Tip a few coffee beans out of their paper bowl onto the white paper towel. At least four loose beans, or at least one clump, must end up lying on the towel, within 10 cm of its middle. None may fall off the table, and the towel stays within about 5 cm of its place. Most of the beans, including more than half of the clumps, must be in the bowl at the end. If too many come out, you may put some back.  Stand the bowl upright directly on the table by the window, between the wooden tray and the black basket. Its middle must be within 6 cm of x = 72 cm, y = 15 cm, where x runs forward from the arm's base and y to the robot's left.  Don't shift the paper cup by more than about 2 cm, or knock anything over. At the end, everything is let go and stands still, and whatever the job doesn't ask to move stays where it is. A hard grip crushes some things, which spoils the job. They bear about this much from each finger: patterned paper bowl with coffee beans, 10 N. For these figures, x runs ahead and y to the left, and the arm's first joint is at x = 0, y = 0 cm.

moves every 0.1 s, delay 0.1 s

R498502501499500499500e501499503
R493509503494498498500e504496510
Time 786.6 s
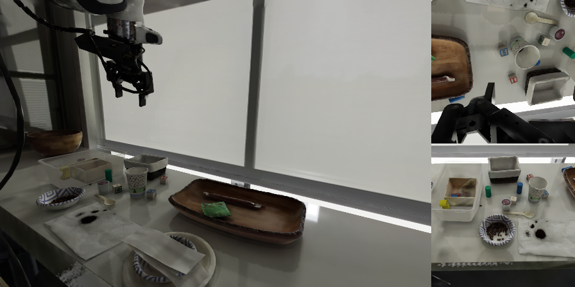C512 R434507414487593533412474539088e389431286

R485520506488496495500e508492522
R476532510481494492500e512489538
R467542515474492488500e516486555
R461549519470490484500e518486572
R455555522467488480500e518489587
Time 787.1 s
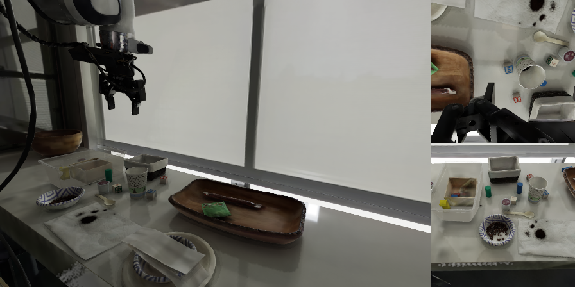C512 R426517415494599516407489536088e391429294

R450559525467486476500e515494599
R445562528469484472500e510503607
R438563530474482469500e504513613
R430564533479480468500e497524614
R421563534486479469500e489535612
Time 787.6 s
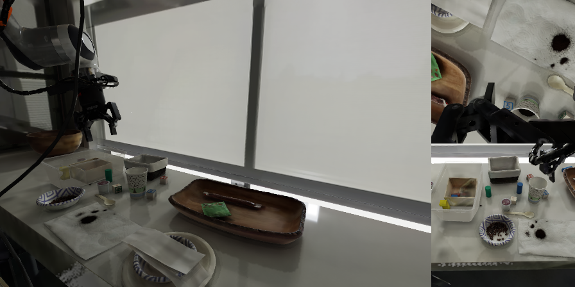C512 R404540421529594480406531511088e394428325

R413562534493478470500e481545606
R406561531499478474500e474554598
R400559527505480478500e468561588
R398557521509482484500e465565577
R400553515512484489500e464566565
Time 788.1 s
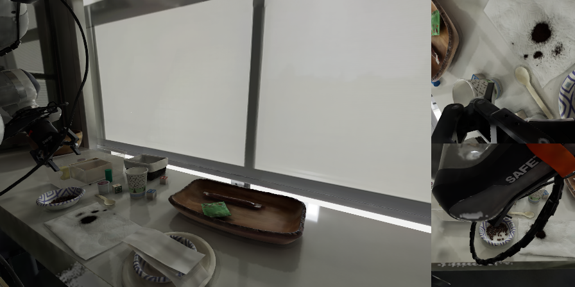C512 R369563430565576492424562481088e387443358

R406548510513487493500e465565553
R416541505513491496500e467561542
R429534502511494498500e471554532
R445525501509497500500e477544523
R464516502507499500500e485531515
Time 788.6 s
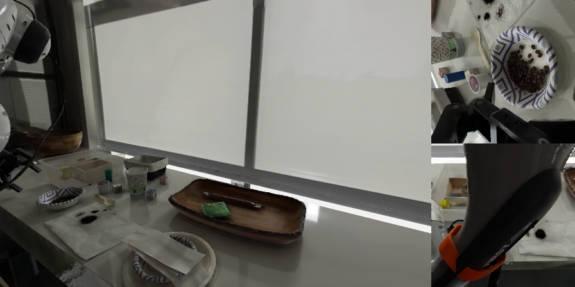C512 R335580430569570516433571477088e376462375

R482507504504501500500e492519509
R494501506502502499500
R499497506
R500495505
R500496503
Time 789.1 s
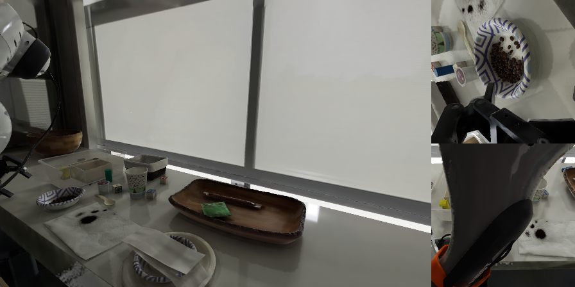C512 R328584430568570519433571479088e372469379

R500496502
R499498502
R499499501
hold
hold
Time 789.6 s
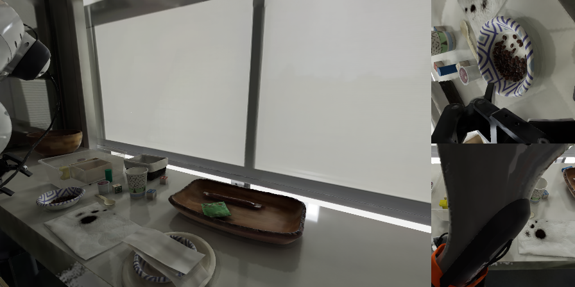C512 R328583431569569519433572480088e372469379

hold
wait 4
R498507497501502503500
R496514494501504506500
R504522505503502505500
R511527517504499503500
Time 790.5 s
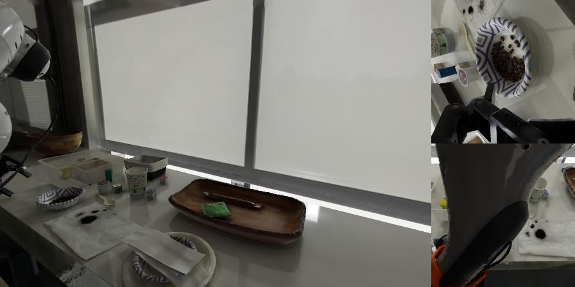C512 R328584431569570519432572483088e372470379

R513523518504498502500
R518526514502499502470
R519526509500500503470
R518524506499499503472
R518522501497499503460
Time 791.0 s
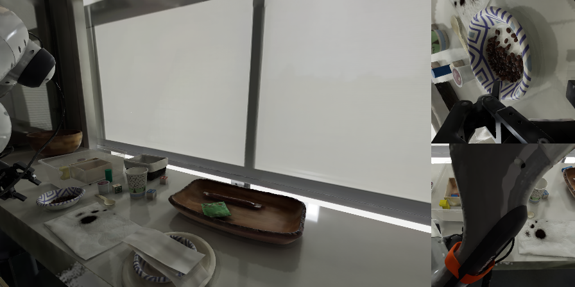C512 R333592436569569522432572486071e373473381

R516519497496499503470
R514516495496499503479
R512514496496498503489
R511510497497498501491
R512507497497498500493
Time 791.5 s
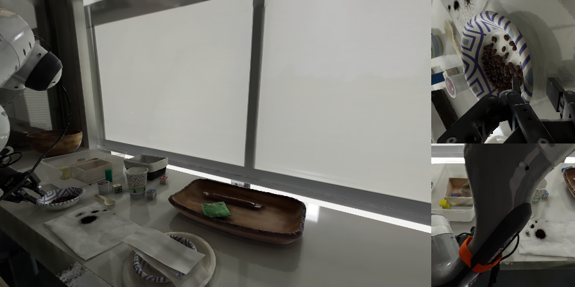C512 R337597435569570519432572485036e376475383

R512505498498498500493
R513503498498499499500
R513502498
R511502499
R509501498
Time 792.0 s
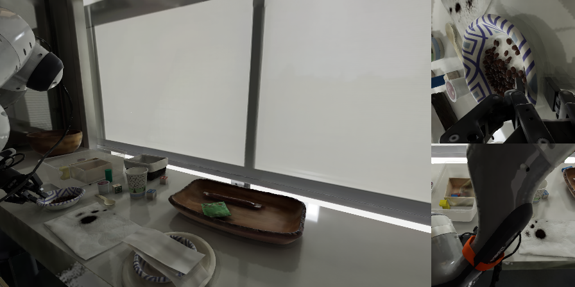C512 R340598435570569518433572485029e376476383

R508501498
R507501498
R507501498
R506500498
R504499499
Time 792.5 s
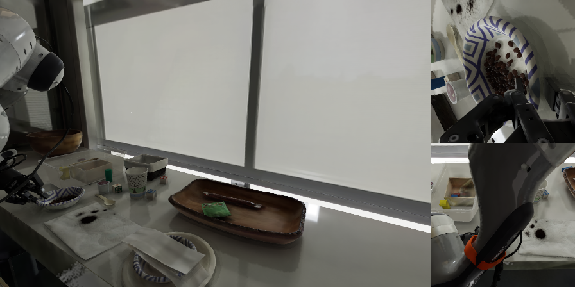C512 R341599435571569517433573484029e377476383

R502498500
R500497501
R499497501
R499498500
hold
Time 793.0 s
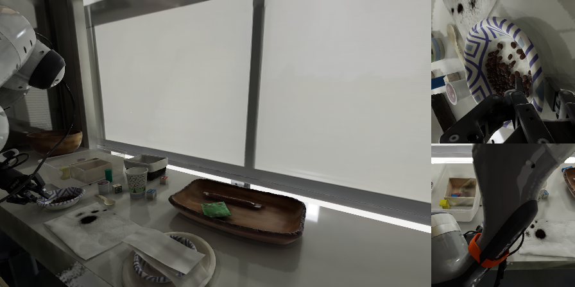C512 R342598435570569518433572483029e377474383

hold
hold
R499501499500500500481
R499501499500500500481
R499501499500500500483
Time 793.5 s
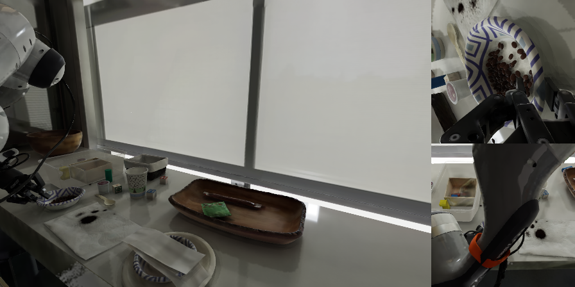C512 R342598435570569518433572482022e377474383

R499500500500500500493
hold
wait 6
R500494499
R501489497500500501500
R505473490498499506500
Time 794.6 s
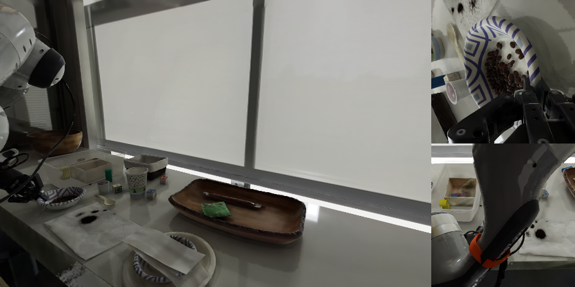C512 R342598435570569518433572482010e378473382

R510459482497497511500
R516450476496496516500
R524445473496495518500
R526455476497495514500
R525466479499496510500
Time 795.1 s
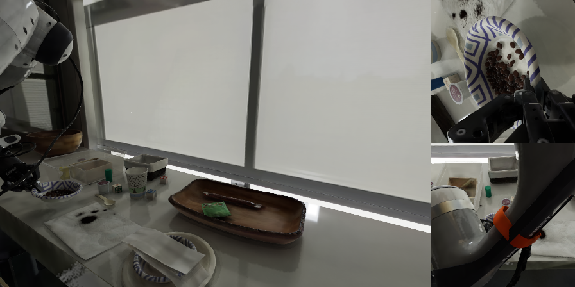C512 R342586430556581517422558478010e388460377

R518480484500497505500
R509489488500498502500
R503494492
R499496496
R499496498
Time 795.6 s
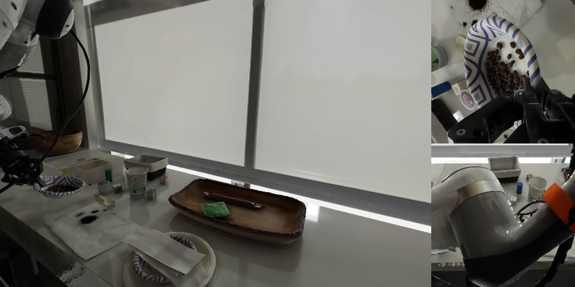C512 R348580426551584518420554476010e395449368

R499495499
R499495500
R501496500
R501498500
hold
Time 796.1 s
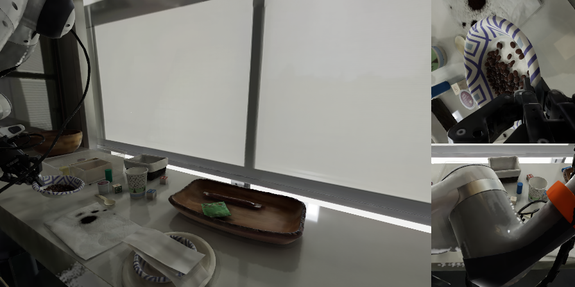C512 R347579425550585518419553475010e396449368

hold
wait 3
R504497495499499502500
R508495489499498504500
R518491479498497507500
R526487471498495510500
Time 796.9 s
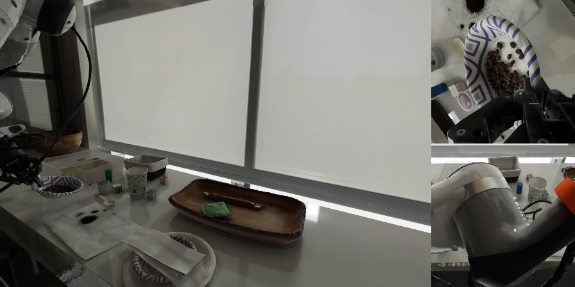C512 R347579423547587517418550474010e398446365

R531484469498495510500
R536483467499494509500
R532480470500495508500
R531486476501495504500
R532496476500496500500
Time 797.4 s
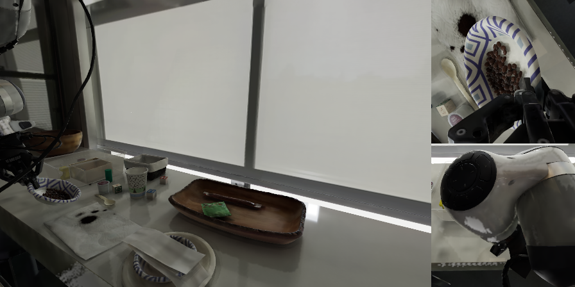C512 R354575411528595512411531467010e403435346

R530494487504496499500e526494476
R516494494503497501500e539501496
R510487494501497511500
R510482489499497517500
R514480483497497520500
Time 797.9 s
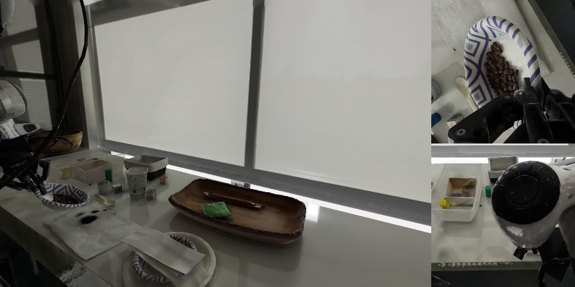C512 R367576402531594514415534461010e405431333

R517479481495497525500
R518479483494496529500
R517479492494497531500e628565447
R516480500495498531500e612572445
R512483510494500530500
